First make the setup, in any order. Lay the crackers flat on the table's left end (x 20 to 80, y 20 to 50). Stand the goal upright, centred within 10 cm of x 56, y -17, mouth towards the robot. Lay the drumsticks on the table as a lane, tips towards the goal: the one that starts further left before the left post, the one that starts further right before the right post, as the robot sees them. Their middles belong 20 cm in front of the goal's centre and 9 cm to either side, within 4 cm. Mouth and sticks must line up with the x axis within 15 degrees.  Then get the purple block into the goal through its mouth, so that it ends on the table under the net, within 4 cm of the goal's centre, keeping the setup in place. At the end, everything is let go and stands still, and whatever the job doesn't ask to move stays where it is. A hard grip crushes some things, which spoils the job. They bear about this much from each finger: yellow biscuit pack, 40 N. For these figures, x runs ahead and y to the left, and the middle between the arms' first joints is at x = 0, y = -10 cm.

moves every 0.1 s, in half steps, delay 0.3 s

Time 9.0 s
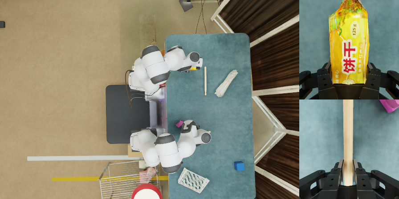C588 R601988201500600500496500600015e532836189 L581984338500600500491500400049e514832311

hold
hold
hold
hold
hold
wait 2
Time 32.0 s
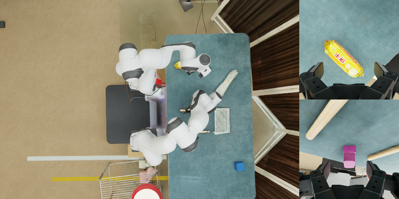C588 R581983230443564448568500426061e554854212 L588944323500600500426500433085e478835315

R486518486
R471534471
R459548461
R461546461
R473532471500500500460
R481524479500500500460
R492510494500500500460
R498504500500500500460
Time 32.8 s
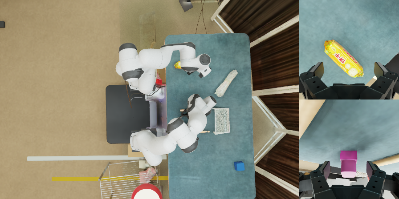C588 R572993222443564448568500426058e554854211 L588944323500600500426500433085e478835315

R502502502500500500461
R502502502500500500470
R502478500500500500471
R504454500500500500471
R524438503500482500490
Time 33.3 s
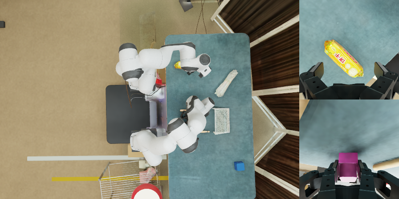C588 R572994221443564448568500426029e554853211 L588944323500600500426500433085e478835315

R540444503500464500490
R550476506498444500490
R550496504498432502490
R552508502498430500490
R554510502500430498490
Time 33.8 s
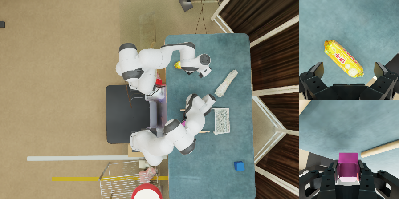C588 R579983221458564436584501446029e549850211 L588944323500600500426500433085e478835315

R556508498502430500490
R552506498500430500490
R552504500500430498490
R554506504502428498490
R554506502502430500490
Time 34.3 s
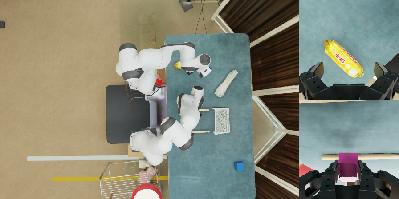C588 R594985222508564423599501511029e545849214 L588944323500600500426500433085e478835315

R554506500500430500490
R554508502500430500490
R554508502502430500490
R554506502502432500490
R552506502502432500490
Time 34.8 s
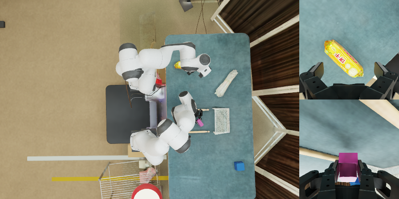C588 R608987225554564445570501571029e541845210 L588944323500600500426500433085e478835315

R538504503502450498490
R526502501504466498490
R512498504500484500490
hold
hold
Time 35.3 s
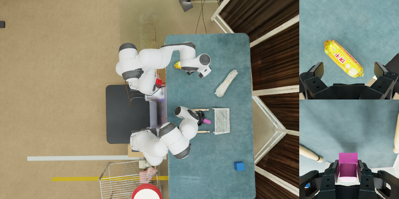C588 R619988225574564480526501597029e542843205 L588944323500600500426500433085e478835315

hold
hold
hold
hold
hold
hold
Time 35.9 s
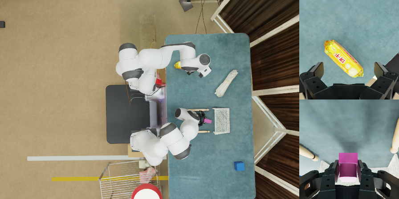C588 R619988226574564481524501597029e542844205 L588944323500600500426500433085e478835315

R522506501
R542510501
R566520502
R572524502
R566520504
R556516504
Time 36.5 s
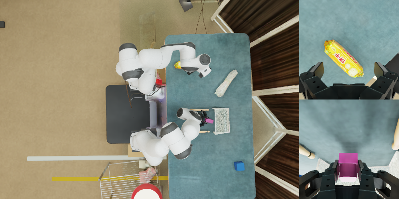C588 R627990226574564480525501597029e546846205 L588944323500600500426500433085e478835315

R544514503
R542514501
R534512501
R526508501
R512506500502498500523
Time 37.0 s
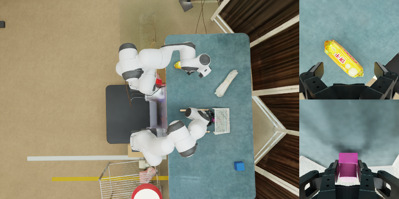C588 R640993226574564480525501597029e553852207 L588944323500600500426500433085e478835315

R504506500502498500523
R500504498502500500523
R500502500500500500516
R476490507500500500507
R452480512
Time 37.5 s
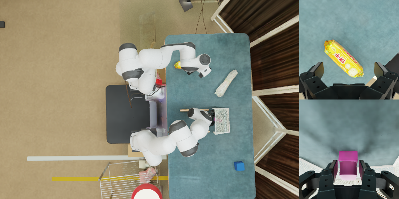C588 R644994226574564481524500597049e554852207 L588944323500600500426500433085e478835315

R416456511500500502500
R400440507502500506500
R404420483505500520500
R421408463507500530500
R435402452507502534500
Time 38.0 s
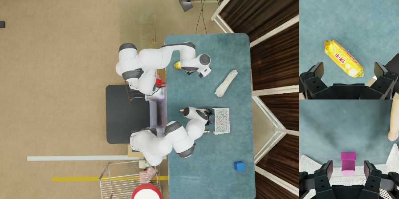C588 R626984229571568483524500597052e541844201 L588944323500600500426500433085e478835315

R431408454507502534500
R439434472505500528500
R453448476505500522500e408488451
R476472485504500510500
R492496494
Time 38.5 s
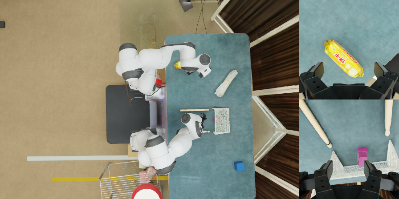C588 R611964221553584487524500597052e518833186 L588944323500600500426500433085e478835315

R502510502
R506504502
hold
hold
hold
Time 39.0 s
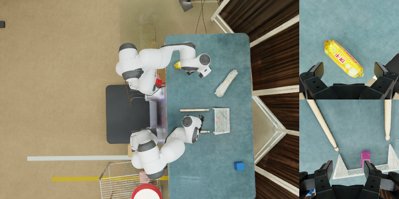C588 R608960219549586488524499597052e509831181 L588944323500600500426500433085e478835315

hold
hold
hold
hold
hold
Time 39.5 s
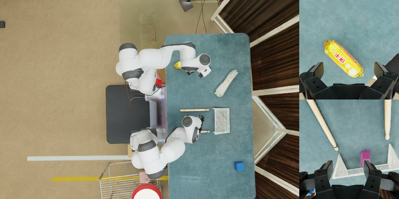C588 R608960219549586488524499597052e509831181 L588944323500600500426500433085e478835315

hold
hold
hold
hold
hold
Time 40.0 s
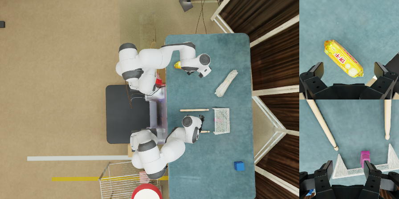C588 R608960219549586488524499597052e509831181 L588944323500600500426500433085e478835315

done
